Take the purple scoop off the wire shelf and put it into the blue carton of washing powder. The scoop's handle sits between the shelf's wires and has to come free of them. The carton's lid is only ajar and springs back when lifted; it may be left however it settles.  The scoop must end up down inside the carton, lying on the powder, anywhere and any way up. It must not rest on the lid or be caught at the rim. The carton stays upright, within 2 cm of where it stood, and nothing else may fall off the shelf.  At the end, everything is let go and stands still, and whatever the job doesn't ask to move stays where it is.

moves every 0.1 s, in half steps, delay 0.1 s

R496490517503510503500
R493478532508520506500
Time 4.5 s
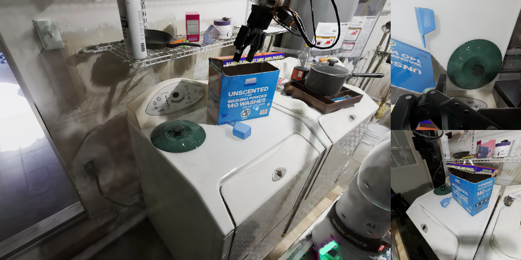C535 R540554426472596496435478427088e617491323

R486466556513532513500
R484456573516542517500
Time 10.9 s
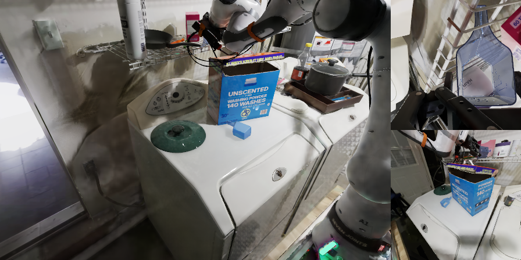C535 R523548525495550586427440531064e588508372

R499498506500494502460
R499500504500494502460
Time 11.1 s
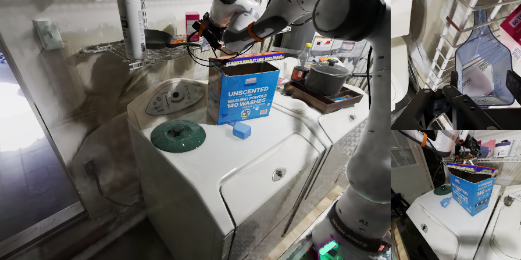C535 R523548525494550587426439530063e588508372

R498500502500496502460
R498502500498498500460
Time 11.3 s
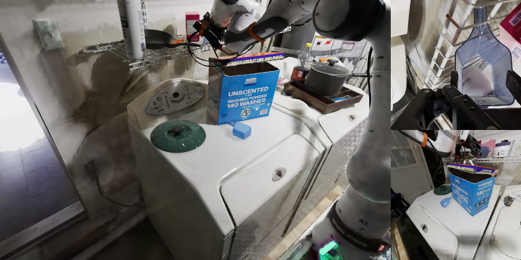C535 R523548526493549587426439529063e588508372

R496500499
R495500497
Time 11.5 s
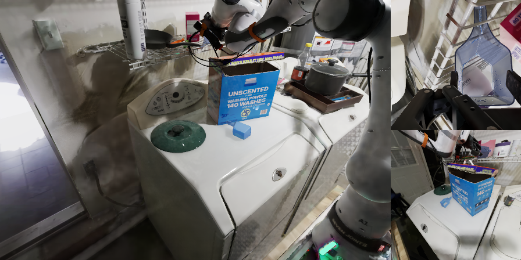C535 R523548526492550586426439528063e588508373

hold
hold
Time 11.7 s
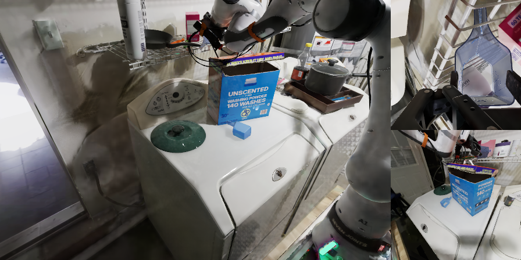C535 R523548526492550586426439528063e588508373

hold
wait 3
R513486495
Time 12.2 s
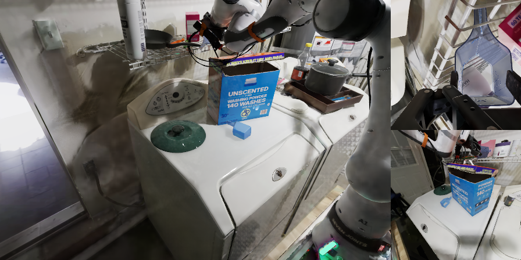C535 R523548526492550586426439528063e588508373

R523472493
R542448486
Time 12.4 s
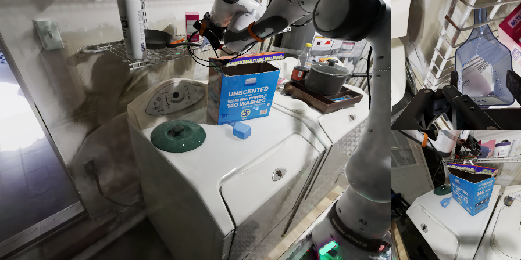C535 R523548526492550586426439529063e588508373

R559426480
R580412453496492491490
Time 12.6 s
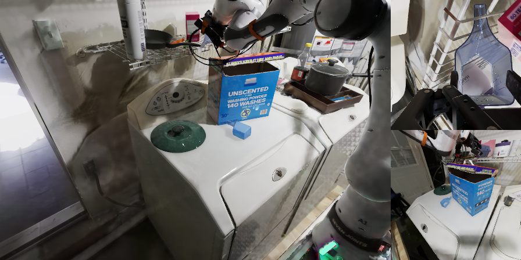C535 R525545526492550586426439529063e589507372

R592412428490482484490
R591434405487478478490
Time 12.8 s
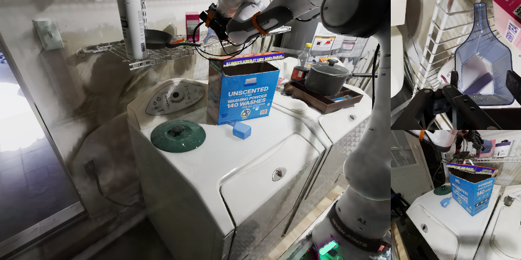C535 R529537525491550586425439527062e592505370

R586456392484478477490
R579478386484478477490
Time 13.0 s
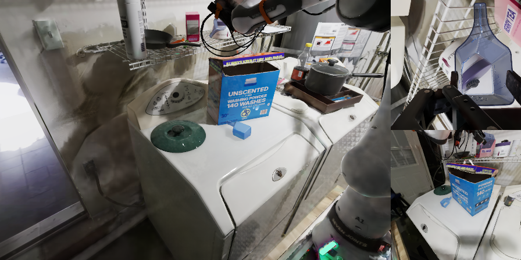C535 R537529520487554583420444524062e596500363

R557496407488486482490
R557502407488486482490
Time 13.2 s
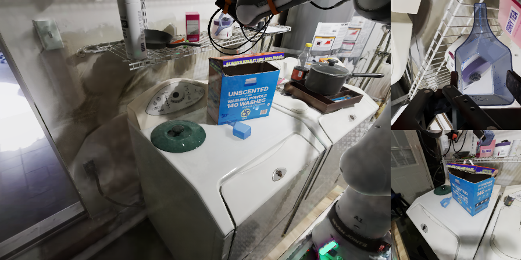C535 R540527516486556581418448522062e598498358

R559506407488486482490
R567502399487482480490
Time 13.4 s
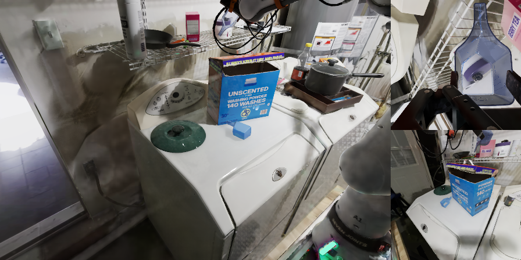C535 R542527511485559579415451520062e600496353

R559500417491488486490
R562500412491488486490
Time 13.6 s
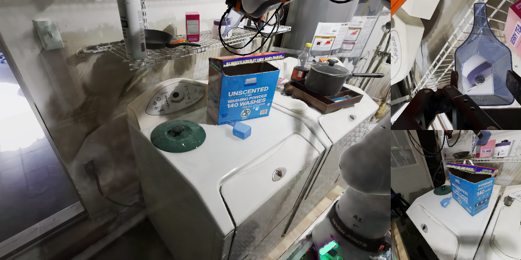C535 R545526506483562577412455517062e601494349

R565504407490486484490
R572506400490484482490
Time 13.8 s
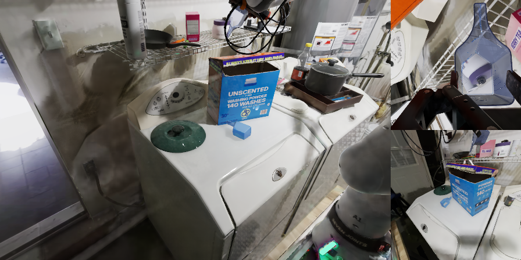C535 R548525501482564575410458514062e602493344

R561504418493490485490
R561506414491488486490
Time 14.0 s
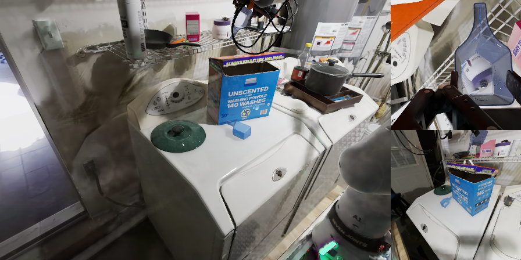C535 R552525496482566573408463511062e603492339

R561510408489486486490
R565514399488484484490
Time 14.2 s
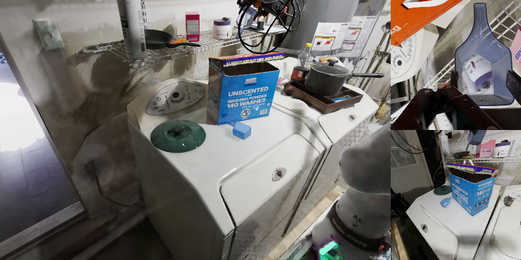C535 R555525491482569571406466509062e604491334

R553510418491488490490
R554514414491488490490
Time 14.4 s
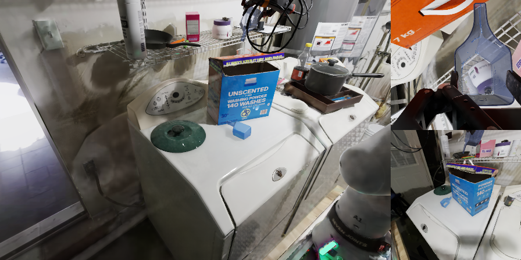C535 R558525486482571568405470506062e606491330

R555518410491486488490
R562524402488482484490
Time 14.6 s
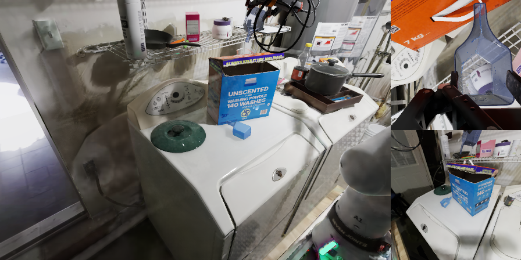C535 R561525481482573566404473503062e607491326

R550518421491488490490
R551522417491486490490
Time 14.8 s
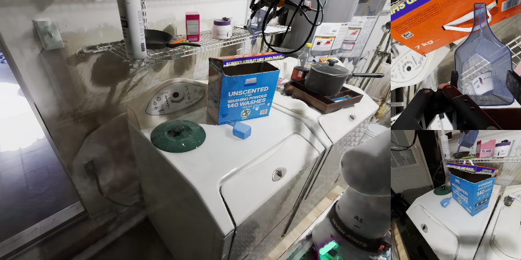C535 R565527475482576562402478499062e609491321

R552530412490486490490
R556538405489482488490
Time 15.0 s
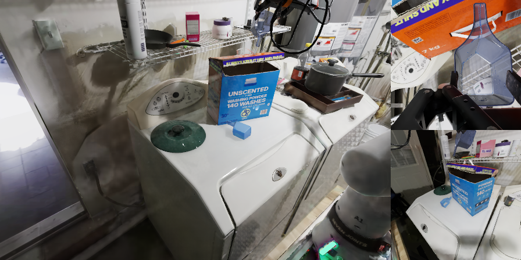C535 R567528470483578560402482496062e610491317

R546530424492488492490
R546538422492486492490
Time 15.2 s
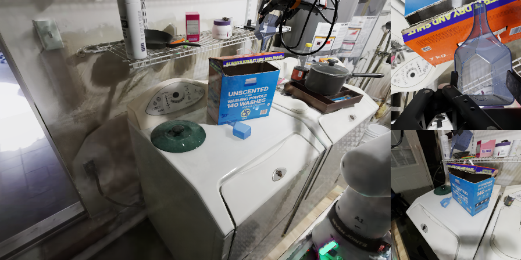C535 R570529466483580558402484493062e612492314

R545548420490484490490
R550558415489482488490
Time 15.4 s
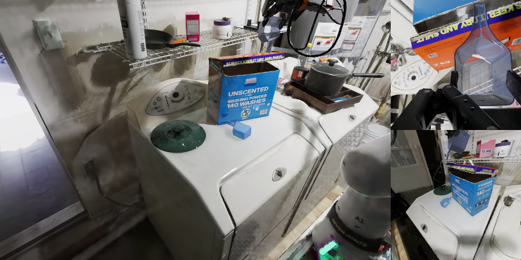C535 R572531462483582555401487489062e613492311

R549570417489482486490
R545576426489482486490
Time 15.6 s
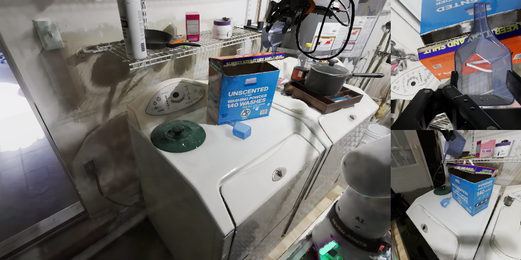C535 R576536456484584551402491484062e615493307

R539576436491484488490
R533568447493486489490
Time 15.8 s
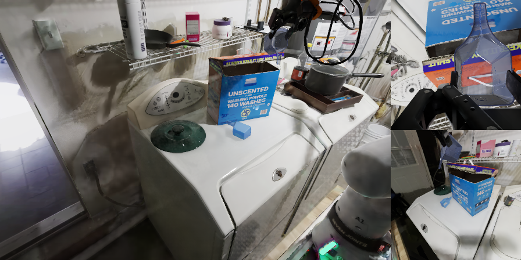C535 R577540453484586548402493480062e616494305

R528560459494490491490
R524550470496492491490
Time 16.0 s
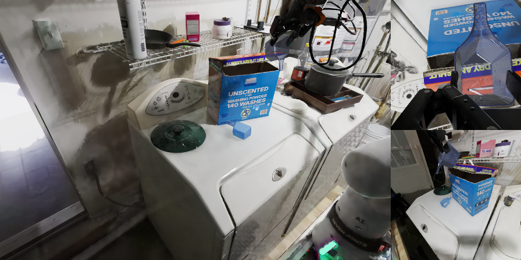C535 R578545450484588546403495477062e617495303

R521542477496494493490
R520536481498494492490
